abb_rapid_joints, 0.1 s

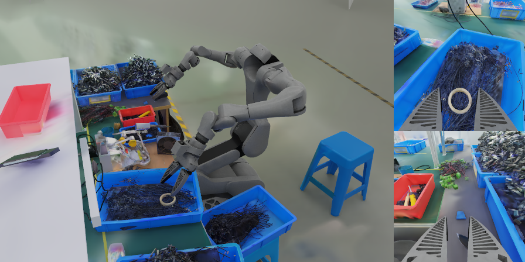R joints -124 -53 55 -134 92 -61 -25, 482 -434 60, 79 1 -62, -1 -100 -2, 49. L joints -63 76 156 -107 -128 28 39, 632 436 95, 64 13 -76, 21 -98 0, 81. Camera 886 1480 1111, -28 -77 -56, -94 34 0
T_ROB_R: MoveAbsJ [-124.3,-52.7,54.7,-133.9,91.8,-60.7,-24.8], vmax, fine, tool0;
T_ROB_R: g_MoveTo 48.8;
T_ROB_L: MoveAbsJ [-63.3,75.5,156.3,-106.8,-128.4,27.6,38.9], vmax, fine, tool0;
T_ROB_L: g_MoveTo 80.7;

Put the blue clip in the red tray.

T_ROB_R: MoveAbsJ [-124.2,-54.5,53.8,-132.5,92.1,-60.0,-25.2], vmax, fine, tool0;
T_ROB_R: g_MoveTo 49.2;
T_ROB_L: g_MoveTo 81.6;
